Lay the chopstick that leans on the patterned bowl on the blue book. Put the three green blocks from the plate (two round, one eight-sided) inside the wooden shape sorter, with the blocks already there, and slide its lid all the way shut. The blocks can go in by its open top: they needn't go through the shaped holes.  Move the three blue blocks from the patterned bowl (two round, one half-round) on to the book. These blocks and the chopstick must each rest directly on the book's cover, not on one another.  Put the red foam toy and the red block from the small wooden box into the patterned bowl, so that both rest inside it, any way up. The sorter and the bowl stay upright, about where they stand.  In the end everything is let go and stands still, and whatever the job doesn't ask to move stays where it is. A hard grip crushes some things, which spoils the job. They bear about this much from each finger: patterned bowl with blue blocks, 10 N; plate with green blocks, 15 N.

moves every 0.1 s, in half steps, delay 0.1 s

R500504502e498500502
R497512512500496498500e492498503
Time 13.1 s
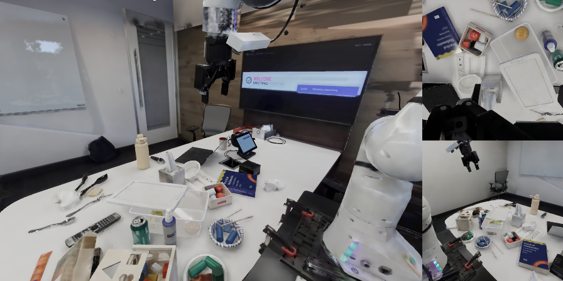C520 R504517383498596528436520426088e619453324

R494528524498492496500e483496509
R491548542496486494500e471492516
R490568563497480492500e458490523
R489586579495474490500e446488532
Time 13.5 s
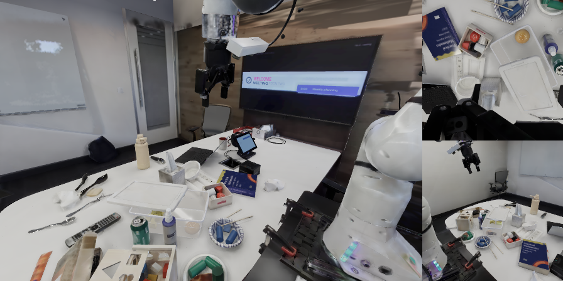C520 R504523386500596526440521423088e616452325

R492604592493470487500e437488542
R495618598491464485500e430488551
R503632602491460485500e428490561
R511644605489456487500e425494569
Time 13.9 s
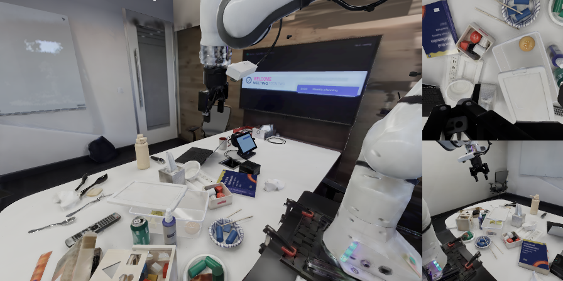C520 R504536398503598522452520415088e609451331

R521654604489454487500e427498579
R531662600487452489500e430502587
R542668593485450491500e435508598
R551672582482448495500e441514606
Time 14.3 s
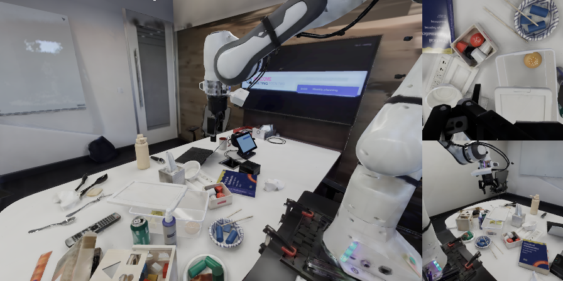C520 R509560412505599515473516405088e599450342

R557674572482446499500e450520613
R566674561482446503500e458526617
R571672547484446505500e468532620
R574664533483446509500e480536623
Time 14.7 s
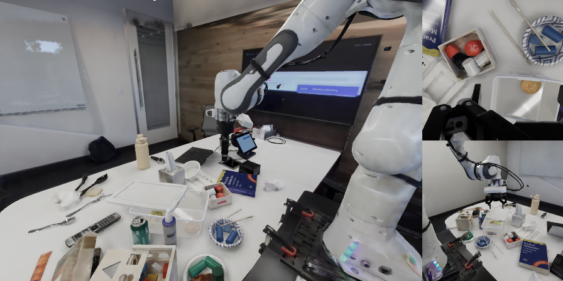C520 R521589423504600504501504400088e592453360

R571656519483448513500e494542624
R568646505485450517500e504546623
R561634492487452519500e512550617
R555622482488454523500e523554610
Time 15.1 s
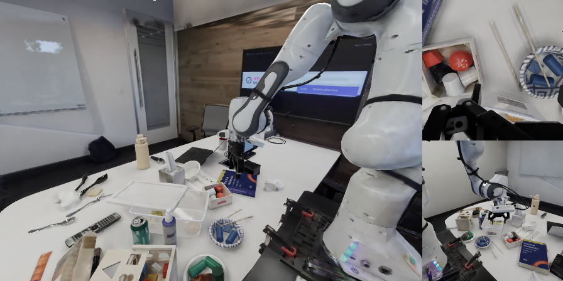C520 R532609424499600496523496403088e590458374

R548608475490458523500e529554602
R542596471492462526500e536556595
R534582468496464526500e538554585
R526570468498468526500e541552575
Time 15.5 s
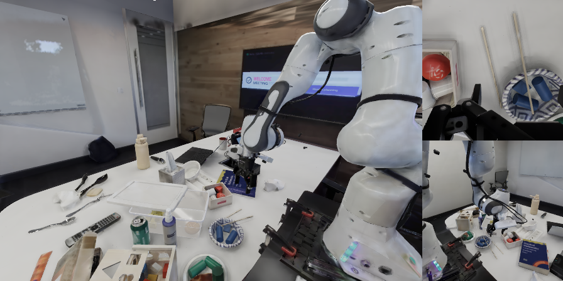C520 R541626420491599488542493410088e594466389

R520558467498472524500e542548565
R514546471501476522500e538544555
R508534476503482520500e535536544
R503522482503486516500e530528534
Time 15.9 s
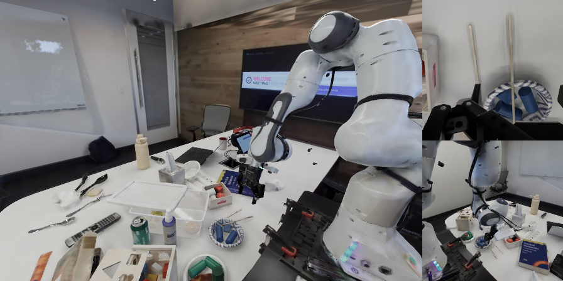C520 R545635415484597484554495416088e598472398

R499512490503490512500e525520522
R496504496503492508500e517512513
R494498502504496506500
R494496504504496506500
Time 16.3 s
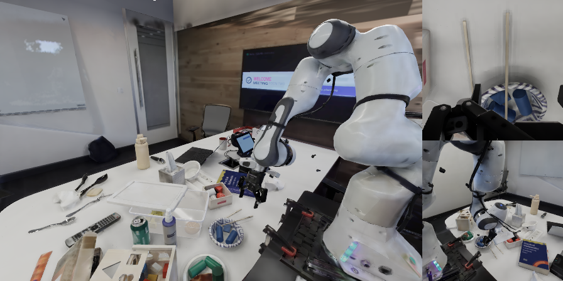C520 R546638412480597483558497418088e601475401

R494496506504498506500
R496496506504498506500
R498498504
hold
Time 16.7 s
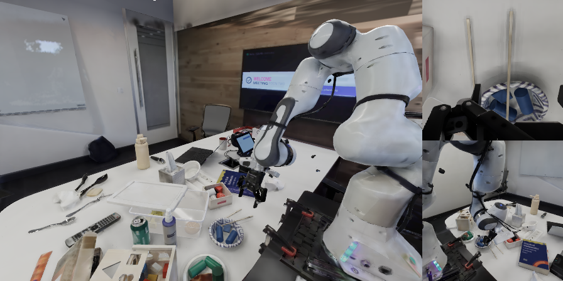C520 R546637413479596484559499419088e602476402

hold
hold
hold
hold
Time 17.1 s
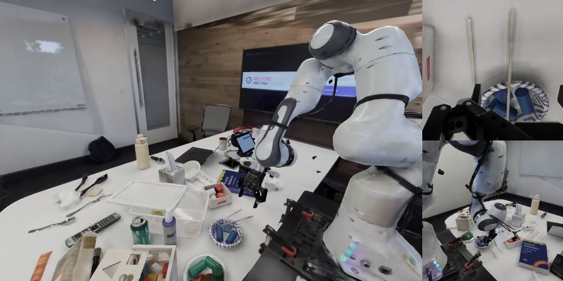C520 R546637413478596484559500419088e603476402

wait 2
R494510504502500500460
R485520509504500502460
R482536505504500502460
R482552501502500500460
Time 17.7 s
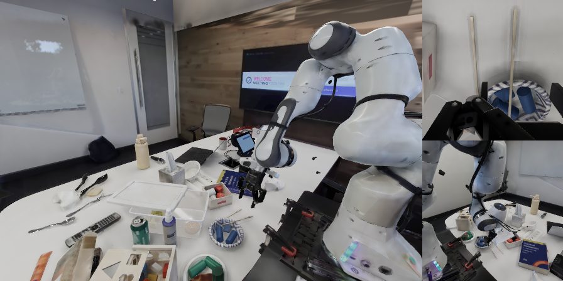C520 R544638413476596486559502419063e601478403

R482562499500500498462
R482566501498500498472
R482568503498500498483
R484564505500500498493
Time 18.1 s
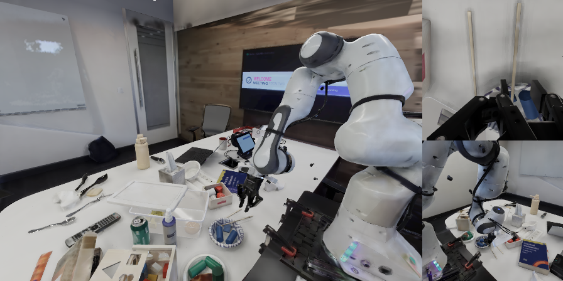C520 R542645411476596485559502420024e597483407

R489552509
R493546508
R495542508
R497538508
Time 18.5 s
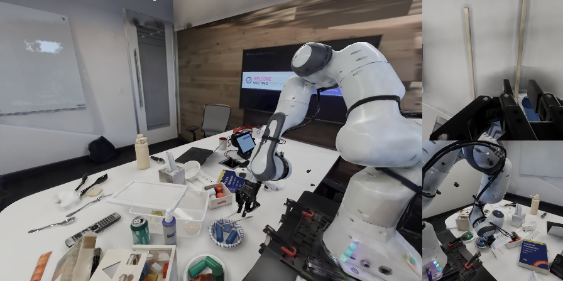C520 R540651410475596484559502420025e594489411

R499532508
R501530508500500496500
R504528506
R506528504498500494500
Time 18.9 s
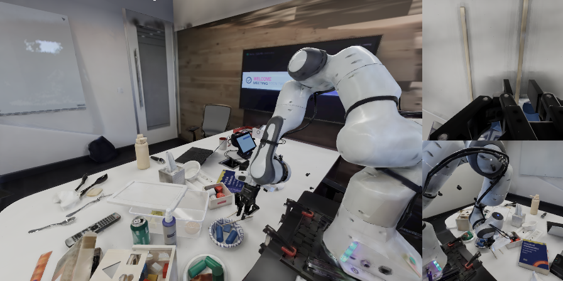C520 R539654409475596484559502420025e593492412

R506530502498500494500
R506526504500500494500
R504522506
R503516510
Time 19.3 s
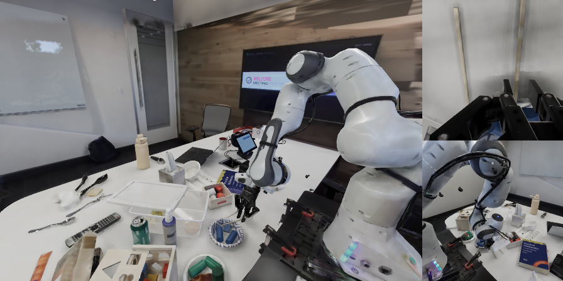C520 R540656408476596483560500420025e592494413

R503512512
R505510512
R505510512
R503510510
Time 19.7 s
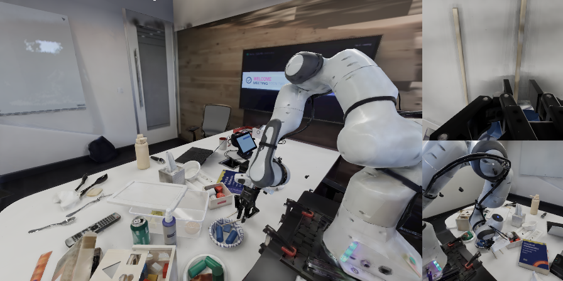C520 R540657408477596483560500420025e591494413

R502508506
R500504502
hold
hold
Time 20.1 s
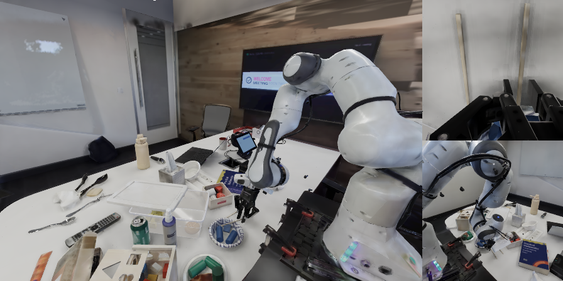C520 R540658409478596484560500420025e589495413

hold
hold
R500498500500502500475
R500498500500500500475
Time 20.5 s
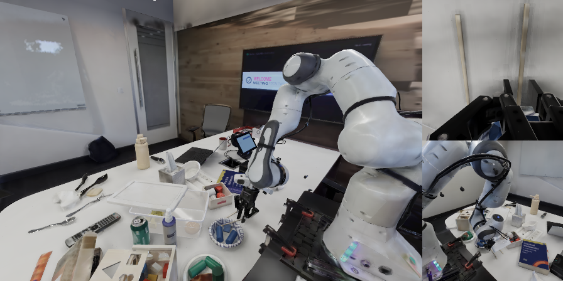C520 R540658409478596484560500420021e589495413

R500498500500500500479
R500498500500500500489
hold
hold
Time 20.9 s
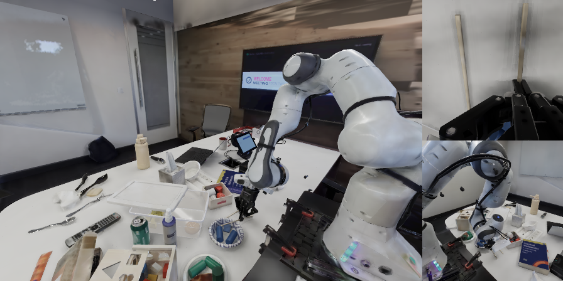C520 R540658409478596484559500420004e589494413

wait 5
R508480495498500498496
R515462491496500498496
R518430497496506496496
R520402501498512494496
R522400528499522492496
R527410550501528488496
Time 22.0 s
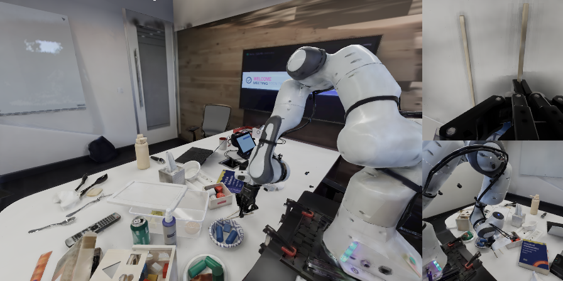C520 R541652411478596485556500417004e592489410

R528428562501528488496
R527448570501528488496
R525464574499528488496
R524476584499530488496
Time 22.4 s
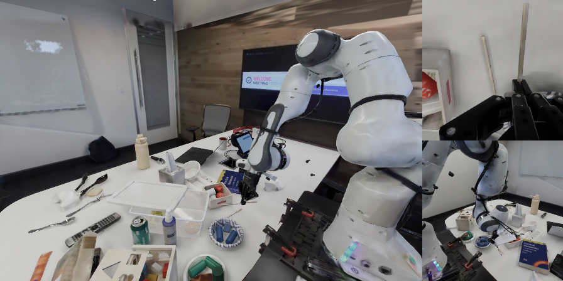C520 R544642423481598491541500409004e594480404

R520486563499522492496
R518490567499520492496
R515494571499522490496
R516494585499524490496
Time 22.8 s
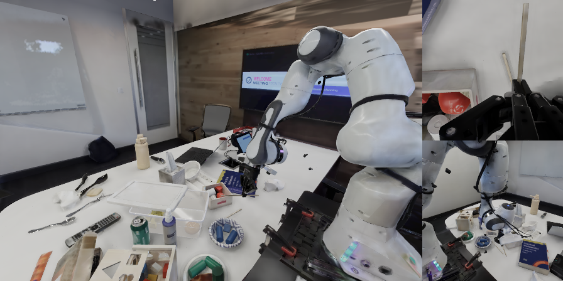C520 R546640433482598494530500405003e594478403

R512496565499518490496
R509498569497518492496
R511502571497520492496
R514504585497524490496
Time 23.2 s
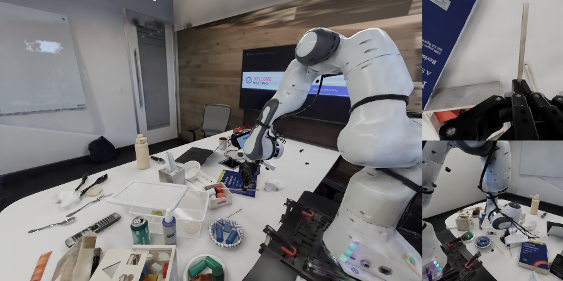C520 R549639445486599497519500402003e592479403

R512508565497518492496
R509514569497518492496
R509518573495520492496
R512520585495524492496
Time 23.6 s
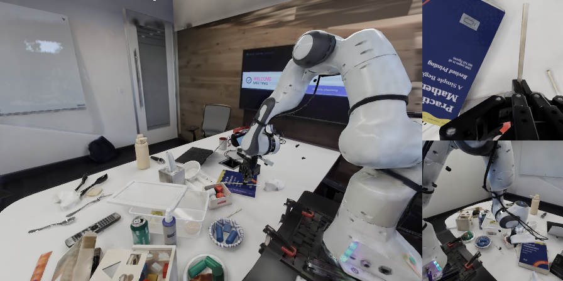C520 R551638455489599499510500400003e591480404

R507518569494518494496
R509520573494518494496
R509520577494520494496
R512522587495524492496
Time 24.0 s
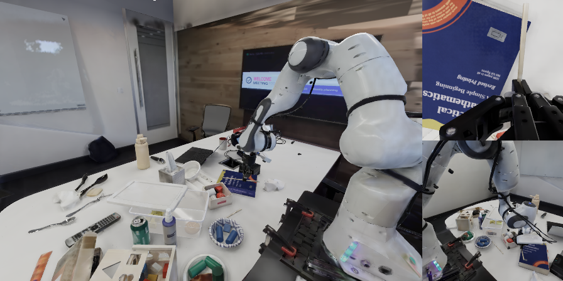C520 R553639466492600500499500400003e589483406

R507520569496518494496
R507522573494518494496
R509524577495520492496
R512524589495524492496
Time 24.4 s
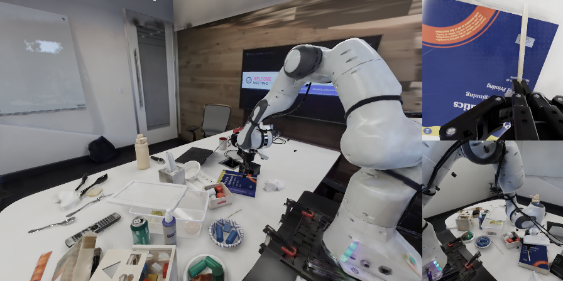C520 R555640477494600500489500401003e588488408

R509522571494518494496
R509522573494518494496
R509524571494518494496
R511522573494518494496
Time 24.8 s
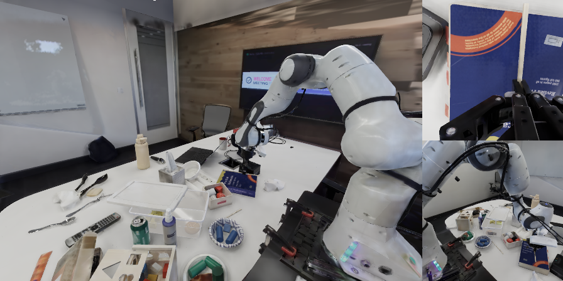C520 R556641488497600500479500402003e586493411

R508522563494516494496
R505528550496512496496
R501534540496508496496
R500536532496506498496
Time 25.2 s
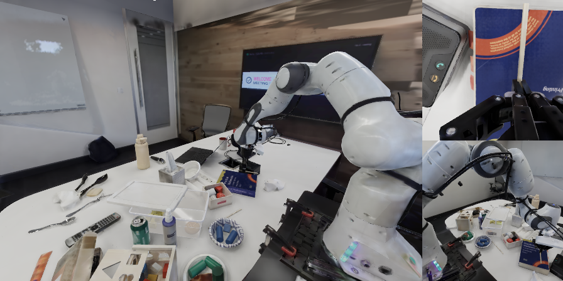C520 R558642497499600500472500404003e585499414

R500534526496504498496
R501528520
R501528514
R501526508498502498496
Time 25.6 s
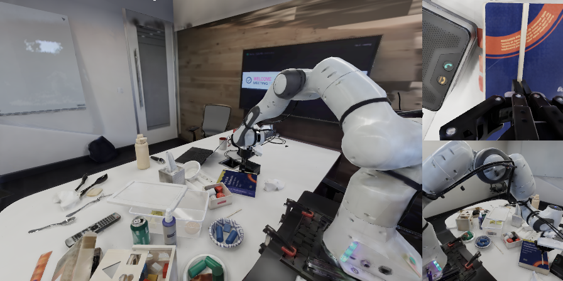C520 R557646500499600501471500404003e584503415

R502528506
R502530504
R502524506
R504520506
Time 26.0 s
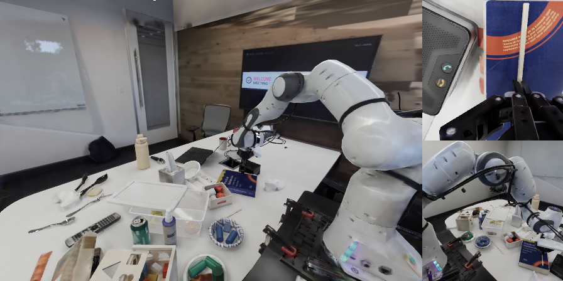C520 R557648500500600500470500405003e584506416

R504514506
R504510506
R504510506
R504510504
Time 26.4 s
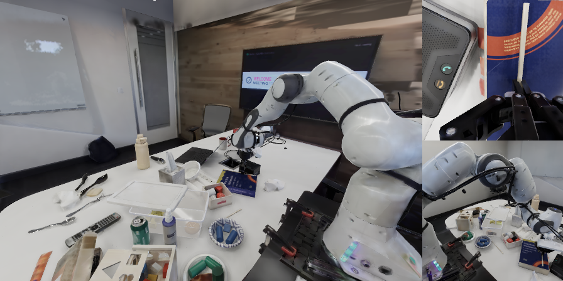C520 R557649501500600500470500405003e584507416

R502510502
R502508500
R500504500
hold
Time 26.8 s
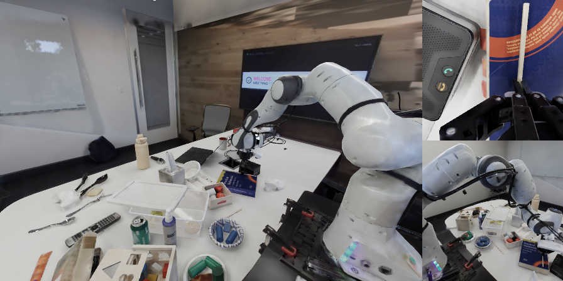C520 R557650501500600500470500405003e583508417

hold
R500496498
hold
hold
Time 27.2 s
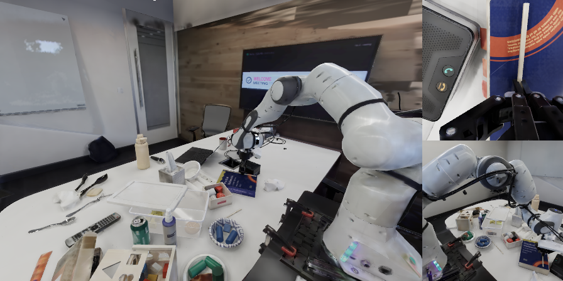C520 R557650502500600500470500405003e583508417

hold
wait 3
R502498498500500500514
R500498498500500500514
R500498498500500500511
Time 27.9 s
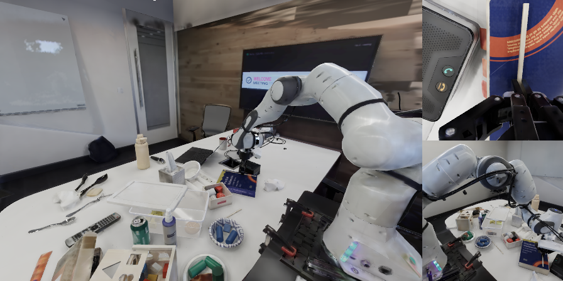C520 R557650502500600500470500405015e583508417

hold
hold
hold
hold
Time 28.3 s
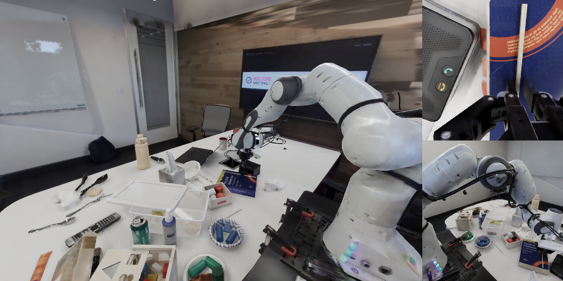C520 R557650502500600500470500405017e583508417

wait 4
R503478488498500500500
R505458478496498500500
R490454467502486500500
R477456458510472501500
R468470436512460501500
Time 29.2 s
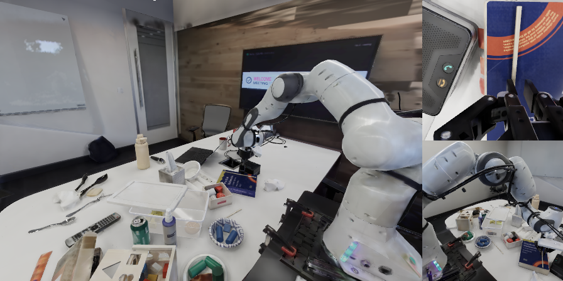C520 R556646500500600500473500404017e583504415

R466484415512454501500
R473492420510458501500
R478492414510456501500
R478490414510454501500
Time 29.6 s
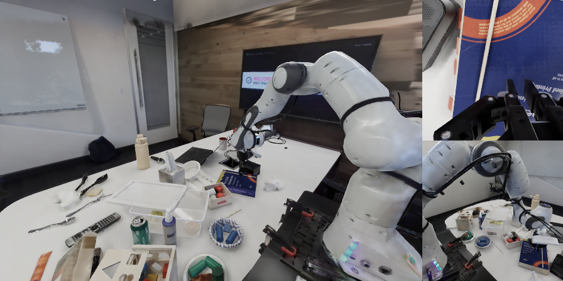C520 R551645489500600504492504400017e581497411

R481488427510458501500
R475486422510458503521
R469486418510454503521
R473486428510458505517
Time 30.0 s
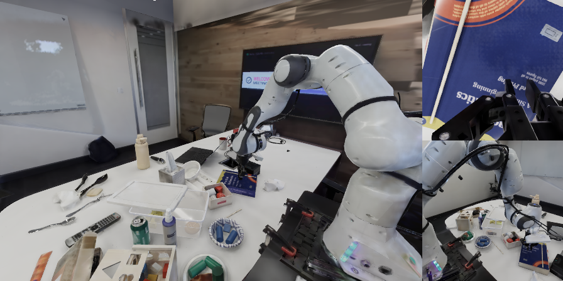C520 R548645477499600507511507401030e580492408

R471486422510456505507
R469486418510454505500
R471486428510458505500
R467486422510456507500
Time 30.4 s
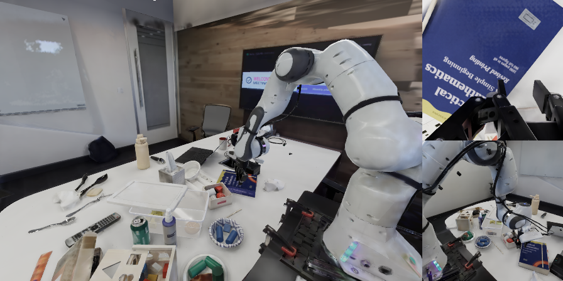C520 R545645466497600509529509405038e579488406

R463486417510454507500
R469486430508460507500
R465486423508458507500
R463484421509454509500
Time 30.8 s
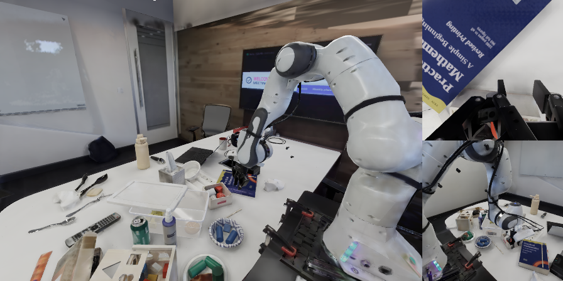C520 R541645455494599510545512412038e577485403

R467486430509458509500
R465486423507456509500
R465486421507454509500
R468486434508458507500
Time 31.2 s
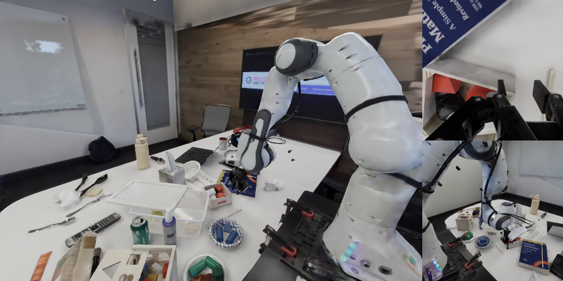C520 R537644444490599511559515421038e575484401

R467486428507456509500
R465486423509454509500
R469486432507458509500
R467486426507458509500
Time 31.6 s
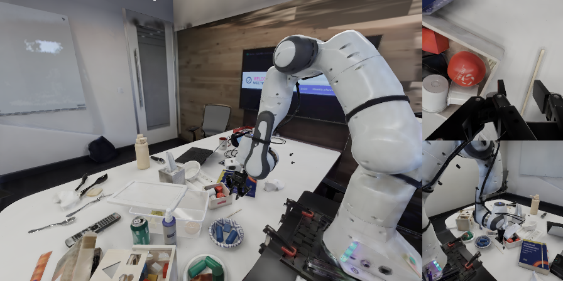C520 R533644433486598510573517434038e572483398

R465486421507454511500
R469486432505458510500
R467486426505456510500
R463486421505454510500
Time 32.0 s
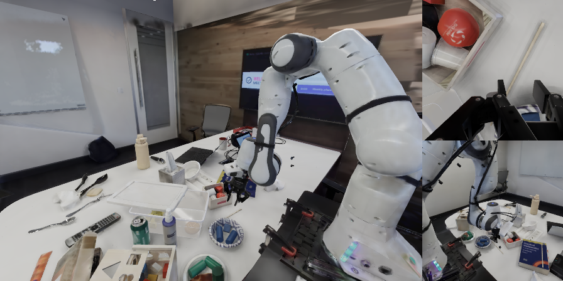C520 R529644421481598508585520451038e568482394

R467486432505460510500
R463486423503458510500
R463486421503456512500
R467486430503458512500
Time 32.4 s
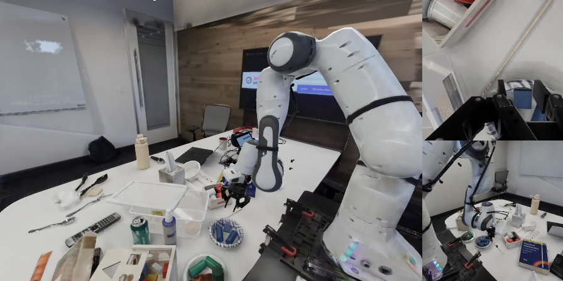C520 R525644409477597505592523467038e564482392

R470488434503462512500
R472490442501466510500
R475490448501470510500
R477492456501472508500
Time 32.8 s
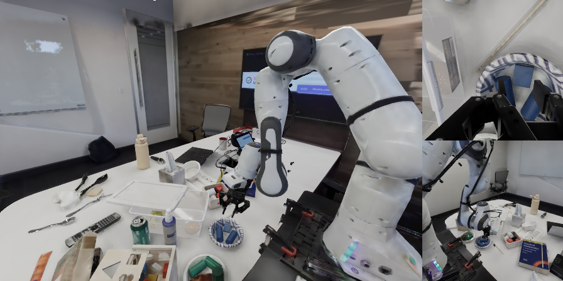C520 R523643401475597503595525480038e562482389

R478492464501478508500
R482492469499480508500
R484492473499484508500e507500509
R488492475499484508500
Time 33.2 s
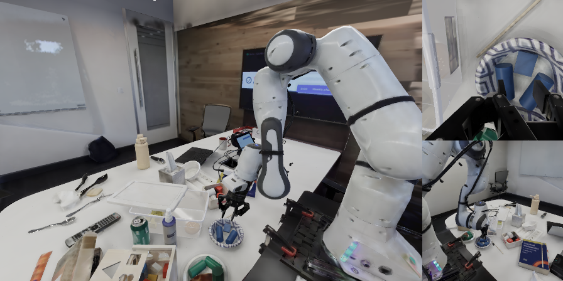C520 R522643396475597500596525489038e561482388

R488490473497486508500
R488490475497488508500
R485490479499490508500
R485490485499492508500
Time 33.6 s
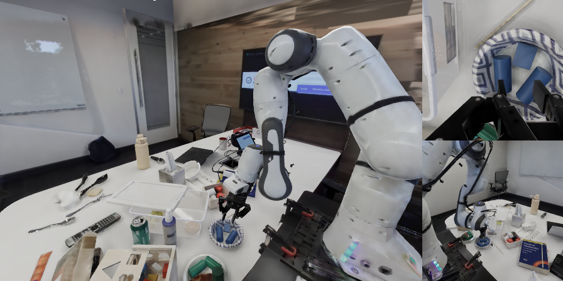C520 R522643394475597499597525493038e561482388

R483488489499494508500
R482488493499496508500
R482488493499496508500
R482488493499496508500
R482488493499496508500
